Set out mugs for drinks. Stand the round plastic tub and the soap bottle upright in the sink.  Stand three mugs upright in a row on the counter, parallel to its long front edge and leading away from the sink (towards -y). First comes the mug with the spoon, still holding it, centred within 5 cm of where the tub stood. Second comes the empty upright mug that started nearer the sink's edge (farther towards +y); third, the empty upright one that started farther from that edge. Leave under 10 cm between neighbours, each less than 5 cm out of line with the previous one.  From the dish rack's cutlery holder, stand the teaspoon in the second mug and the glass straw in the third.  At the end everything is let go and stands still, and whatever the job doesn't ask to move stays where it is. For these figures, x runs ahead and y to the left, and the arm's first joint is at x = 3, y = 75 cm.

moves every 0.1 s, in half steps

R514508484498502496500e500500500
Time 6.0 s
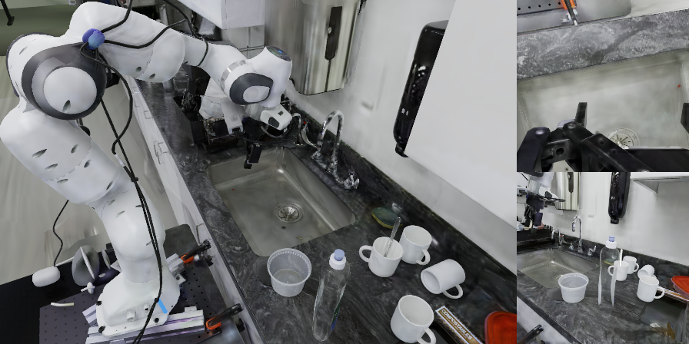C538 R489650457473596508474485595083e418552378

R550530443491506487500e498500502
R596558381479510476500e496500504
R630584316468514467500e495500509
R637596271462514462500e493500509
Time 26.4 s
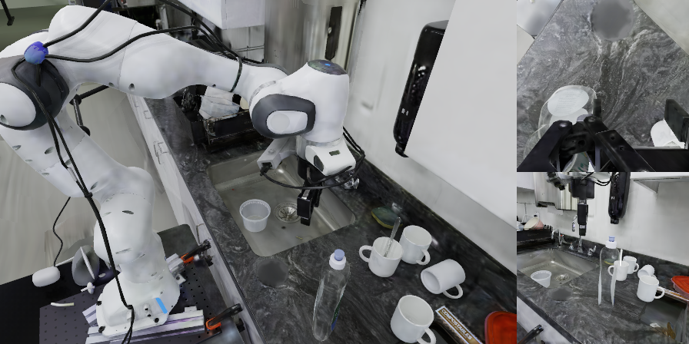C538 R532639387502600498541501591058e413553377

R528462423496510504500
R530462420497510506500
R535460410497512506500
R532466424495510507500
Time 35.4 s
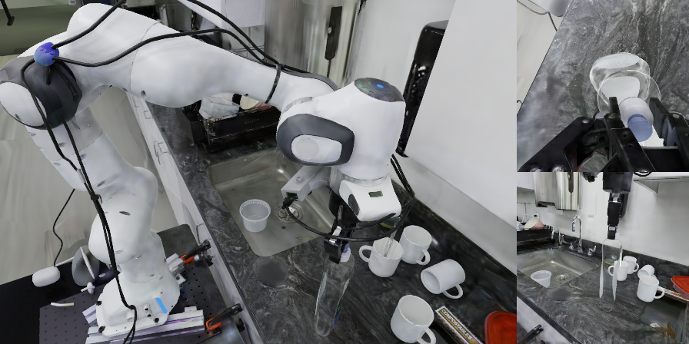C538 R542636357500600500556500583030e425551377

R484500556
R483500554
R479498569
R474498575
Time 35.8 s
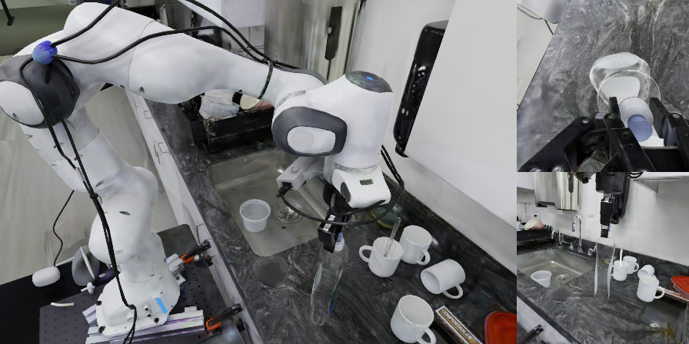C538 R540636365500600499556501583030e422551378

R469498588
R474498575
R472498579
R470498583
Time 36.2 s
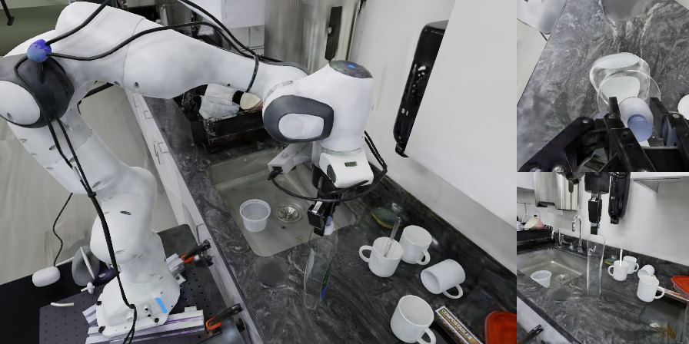C538 R537636375500600497555502583030e417552378

R467500594
R472500581506500501490
R470498583508500501490
R471498587508500501490
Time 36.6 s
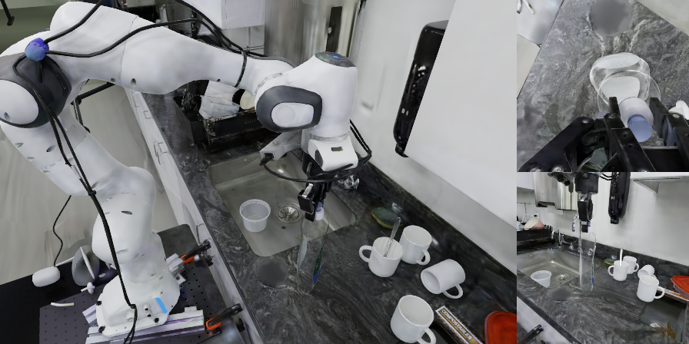C538 R533636386501600497555502583030e414552379

R466498596508502501490
R470496581506500501490
R469496586506500501490
R467496588506502501490
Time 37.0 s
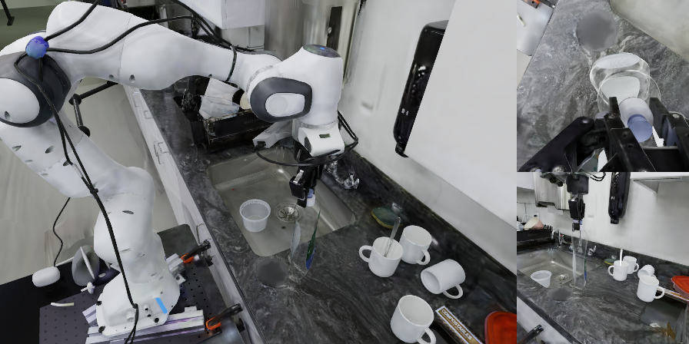C538 R530636398501600497555502584030e411553379

R464496598508502503490
R468496582508502503490
R468498584506500503490
R467500586506500503490
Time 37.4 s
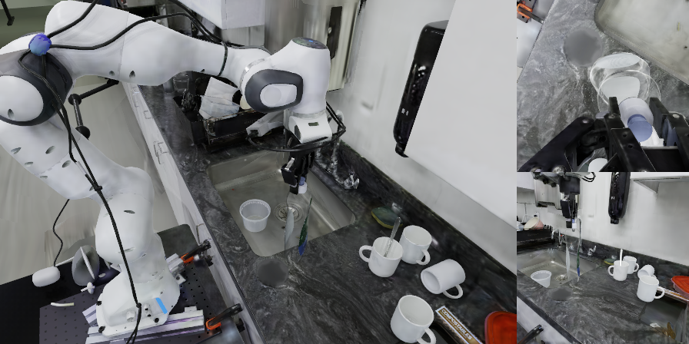C538 R526636409501600497555502583030e410553379

R464502596506500503490
R468500582506502503490
R470512581506502503490
R472526581508502503490
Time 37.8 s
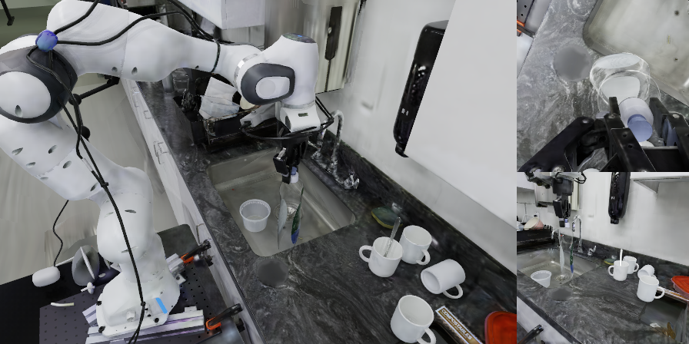C538 R522637420501600496555502583030e410553380

R471538587508500503490
R480534574508500501490
R485548570508500501490
R489562566508502501490
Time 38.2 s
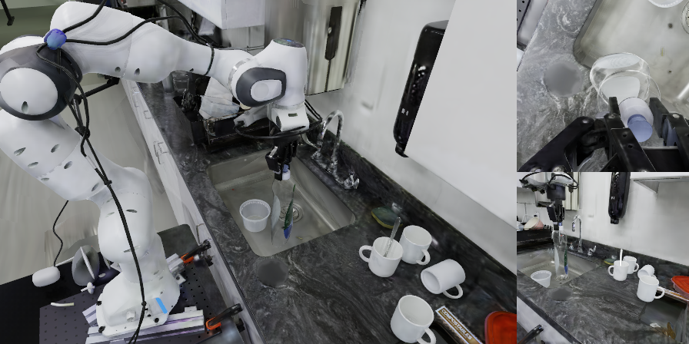C538 R518643429501600497555502584030e410553381

R489576567508502503490
R492564557508502503490
R492570555506502503490
R493574553508502503490
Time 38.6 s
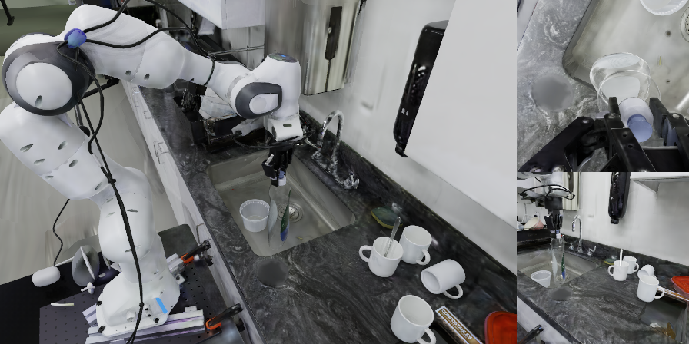C538 R516653435502600497555502583030e413552382

R492584557508502503490
R493568549508500503490
R495572545506500503490
R496578541506502503490
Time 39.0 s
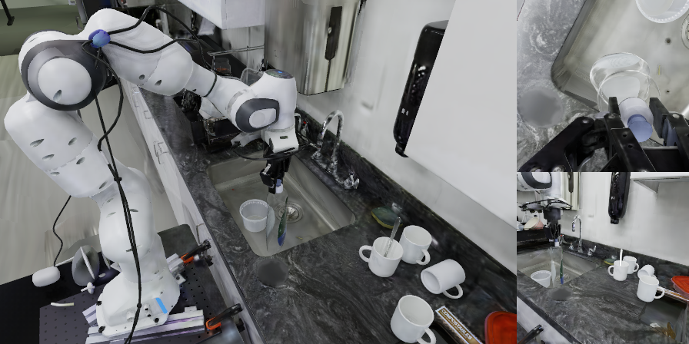C538 R514664439502600497555502584030e418552385

R500562534506502503490
R499566528506502503490
R502566524506502503490
R502558520506502501490
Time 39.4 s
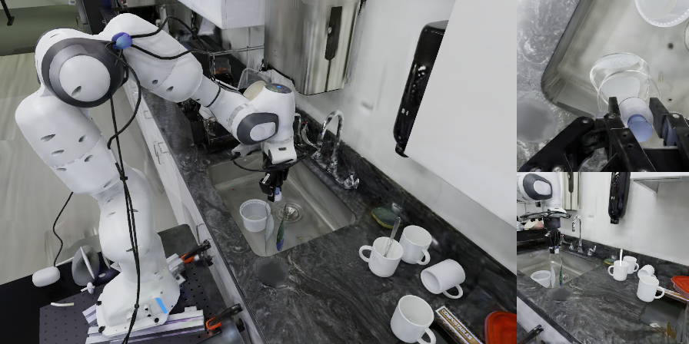C538 R514674441501600498555501584030e424551387

R502548518506502501490
R502530518
R504514518
R504506518
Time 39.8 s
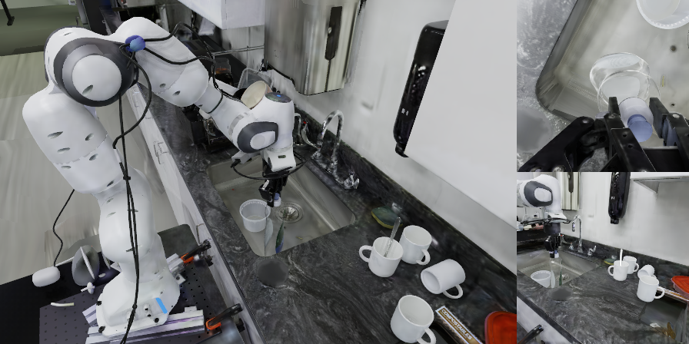C538 R514678441501600498555501584030e427551388

R504502516
R504502516504502502514
R504502516504502502514
R502502516504502502514
